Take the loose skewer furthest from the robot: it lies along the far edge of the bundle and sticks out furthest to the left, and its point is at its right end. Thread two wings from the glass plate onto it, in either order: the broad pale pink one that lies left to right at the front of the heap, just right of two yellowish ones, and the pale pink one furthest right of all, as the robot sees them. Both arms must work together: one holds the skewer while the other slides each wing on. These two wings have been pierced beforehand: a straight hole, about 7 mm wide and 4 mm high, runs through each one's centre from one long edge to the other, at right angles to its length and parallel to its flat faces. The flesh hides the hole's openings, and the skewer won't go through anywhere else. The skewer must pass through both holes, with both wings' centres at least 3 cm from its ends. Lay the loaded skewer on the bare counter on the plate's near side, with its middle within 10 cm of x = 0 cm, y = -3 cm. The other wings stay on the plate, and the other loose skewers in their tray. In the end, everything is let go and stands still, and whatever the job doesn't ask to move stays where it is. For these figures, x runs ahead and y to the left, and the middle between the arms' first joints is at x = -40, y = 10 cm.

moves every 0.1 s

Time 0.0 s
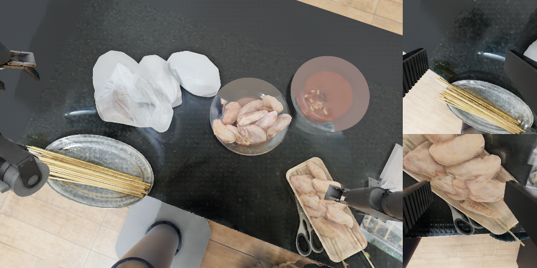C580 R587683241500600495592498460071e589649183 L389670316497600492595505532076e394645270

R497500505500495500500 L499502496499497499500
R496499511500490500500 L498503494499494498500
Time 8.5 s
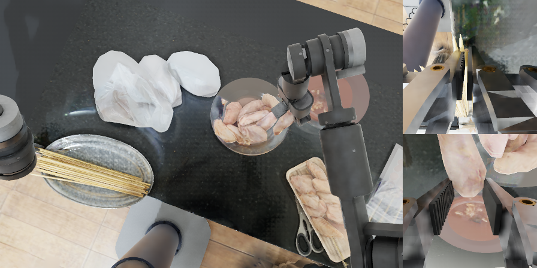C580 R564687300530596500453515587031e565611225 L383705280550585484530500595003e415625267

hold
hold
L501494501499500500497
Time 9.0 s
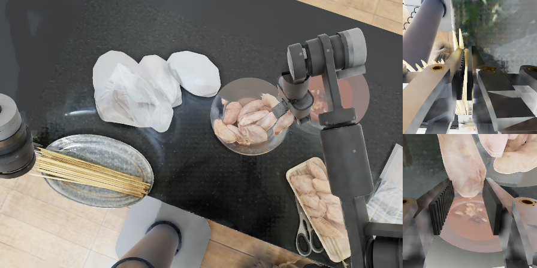C580 R564687300530596500453514587031e565611225 L383702281550585482530503595003e416624268

L501471506495500502497
L504470513495502502497
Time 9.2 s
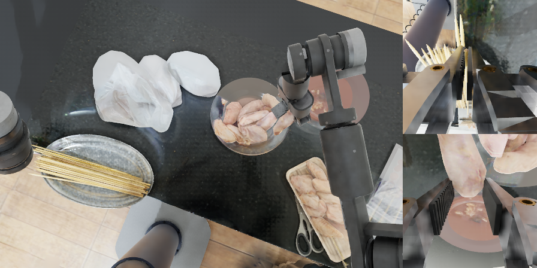C580 R564687300530596500453514587031e565611225 L383695282548585478530507595003e416620270

L506472518495503502497
L510477532497505502497
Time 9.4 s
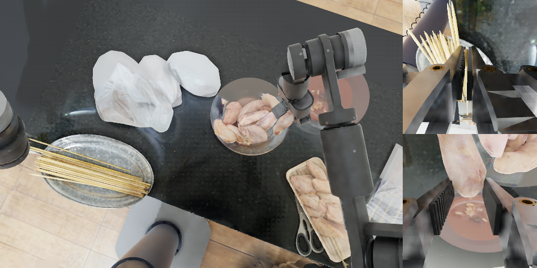C580 R564687300530596500453514587031e565611225 L385690287546585474532512594003e416617272

L512481543498508502497
L513485541499509501497e492499509
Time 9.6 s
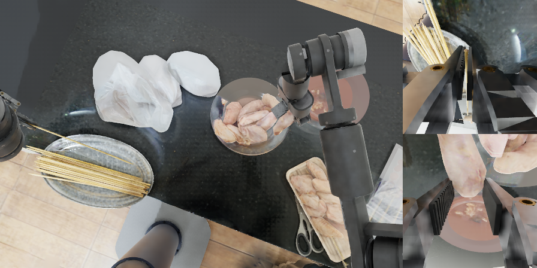C580 R564687300530596500453514587031e565611225 L389686296544585470537513592003e415614274

L512488536499508501497e489506507
L506494523499506502497
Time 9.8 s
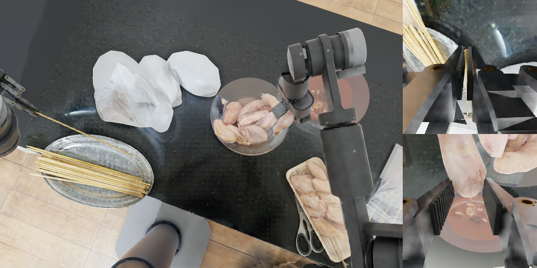C580 R564687300530596500453514587031e565611225 L391684302541585467542515590003e414615275

L503496513500503501497
L502497507
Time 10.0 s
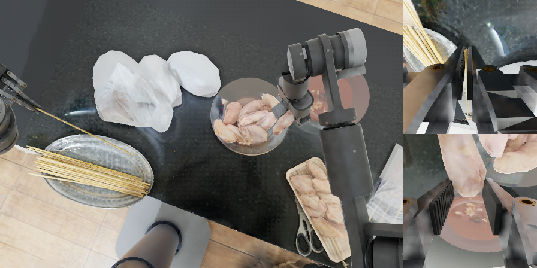C580 R564687300530596500453514587031e565611225 L392683304540585466543515589003e413614276

L501499502e496507500
Le497509499
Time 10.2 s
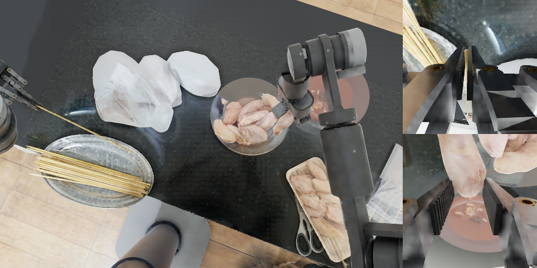C580 R564687300530596500453514587031e565611225 L392683305540585466544515589003e413615276

L498501499
hold
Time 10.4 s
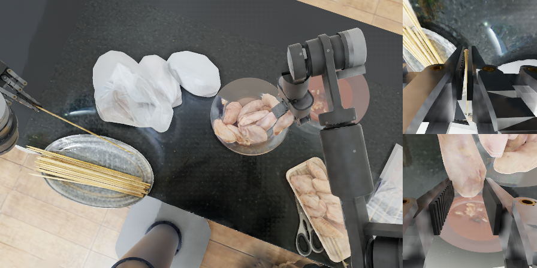C580 R564687300530596500453514587031e565611225 L392683305540585466544515589003e412616276

hold
Le494515498
Le488528495
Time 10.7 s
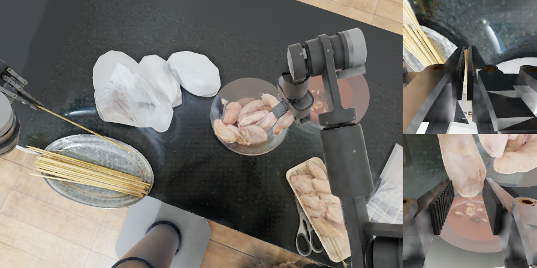C580 R564687300530596500453514587031e565611225 L392682305541585466543514589003e411619275

L497503499e485533493
L498502499e482534493
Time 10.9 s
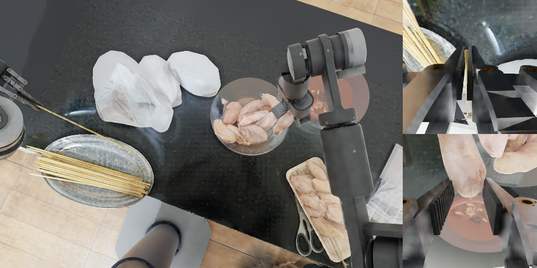C580 R564687300530596500453514587031e565611225 L392683306541585467543514589003e409624274

L499501497e479536492
L500500497e475537492
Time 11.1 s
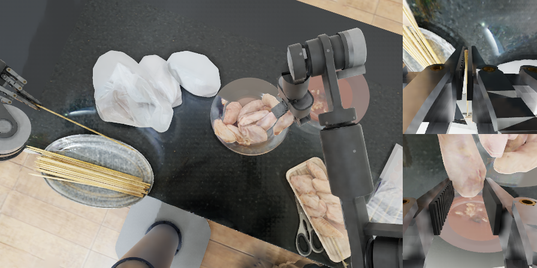C580 R564687300530596500453514587031e565611225 L392683306541585467542514590003e405630273

L500500496e472538492
L500501494e469538491
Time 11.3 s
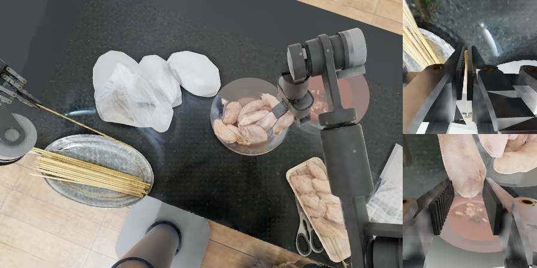C580 R564687300530596500453514587031e565611225 L392683306541585468541514590003e401635272

L500501494499503500497e466537491
L500500494498503500497e463535492
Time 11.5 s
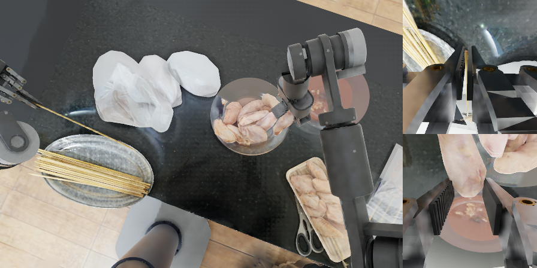C580 R564687300530596500453514587031e565611225 L392683306541585468542514590003e397639271

L502499494e459535492
L501500494e453536491
